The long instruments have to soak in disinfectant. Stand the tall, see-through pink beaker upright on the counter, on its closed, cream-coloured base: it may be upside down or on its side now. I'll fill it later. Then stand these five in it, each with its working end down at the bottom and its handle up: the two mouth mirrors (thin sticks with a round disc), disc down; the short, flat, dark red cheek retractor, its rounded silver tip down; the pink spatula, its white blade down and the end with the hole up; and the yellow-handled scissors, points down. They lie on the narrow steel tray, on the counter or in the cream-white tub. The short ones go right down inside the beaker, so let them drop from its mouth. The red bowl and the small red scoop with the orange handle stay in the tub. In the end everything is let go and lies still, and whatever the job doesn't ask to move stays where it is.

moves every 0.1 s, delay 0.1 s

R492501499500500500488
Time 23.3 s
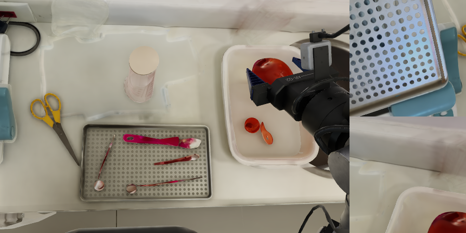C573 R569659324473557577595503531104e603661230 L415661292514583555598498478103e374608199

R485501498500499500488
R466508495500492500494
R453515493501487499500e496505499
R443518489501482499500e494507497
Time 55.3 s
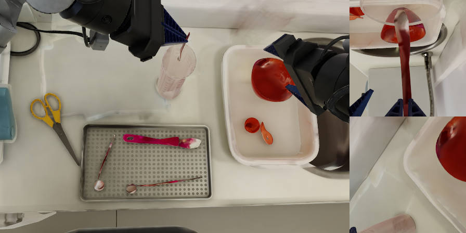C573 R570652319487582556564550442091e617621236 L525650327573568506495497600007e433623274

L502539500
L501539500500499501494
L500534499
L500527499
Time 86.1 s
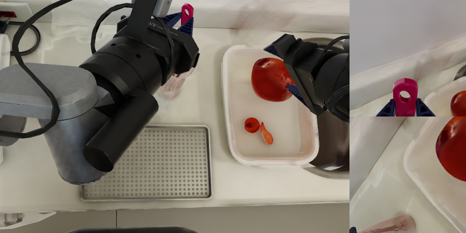C573 R570652319487582556564550442091e617621236 L523626328549537579587485452019e425615273

L506493499512503508490
L505500498506502504490
L503500499503501502490
L502501498
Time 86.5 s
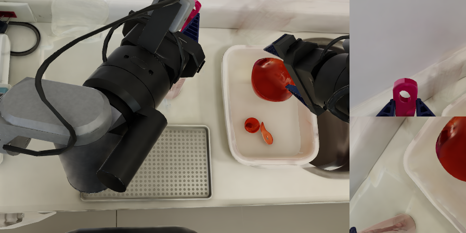C573 R570652319487582556564550442091e617621236 L524624328549529582586502449019e427613273

L502499498
L501499499
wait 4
L501505499499500501490
L500511499497500502490
L501524502496500502490
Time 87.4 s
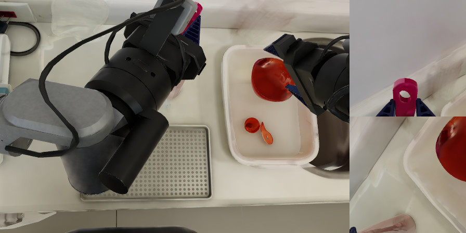C573 R570652319487582556564550442091e617621236 L525625327549530582585503448019e427614273

L502532506495499503490
L502540505495499503490
L501539504497500502490
L500542502497500501490
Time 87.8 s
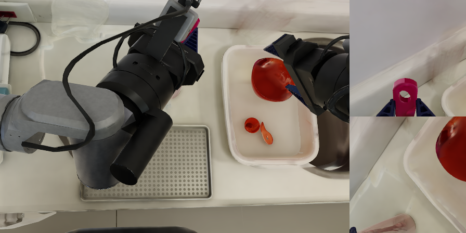C573 R570652319487582556564550442091e617621236 L526638329548536580585503448019e428619274

L499541501497499501490e501529498
L499540500e500530497
L498539500
L498532499
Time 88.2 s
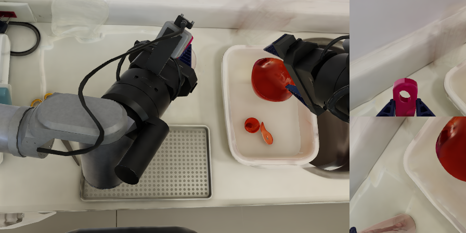C573 R570652319487582556564550442091e617621236 L526654329547539579585503448019e429629273

L498526498
L499516499
L499512500
L499505501500500500514
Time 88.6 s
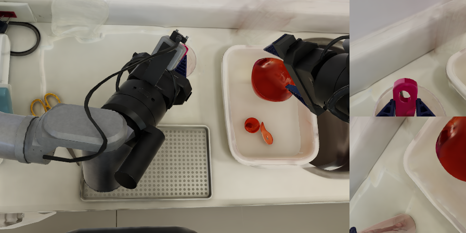C573 R570652319487582556564550442091e617621236 L526663328547539579585503448019e428634272

L499503500500500500514
L499501501500500500511
hold
hold
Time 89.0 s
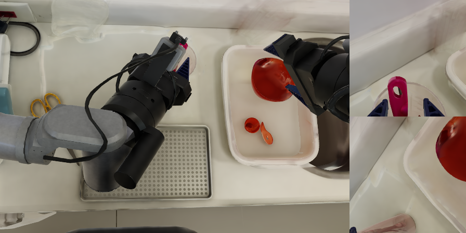C573 R570652319487582556564550442091e617621236 L526663328547539579585503448031e428635272

hold
hold
L496495495
L492489490
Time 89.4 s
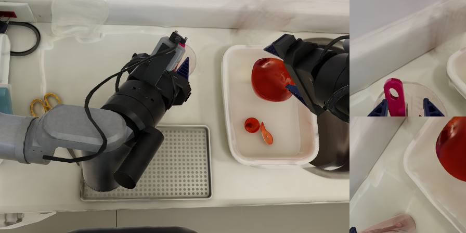C573 R570652319487582556564550442091e617621236 L525663328547540579585503448031e427634272

L478492486494496499500
L464500485487491498500
L459512490480484498500
L460522494475479498500
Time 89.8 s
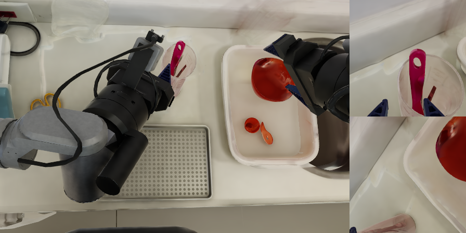C573 R570652319487582556564550442091e617621236 L514664323539551577590495458031e422632271

L458526495475476498500e502506499
L455527493476475499500e500507499
L452527489478473501500
L449524487480472502500
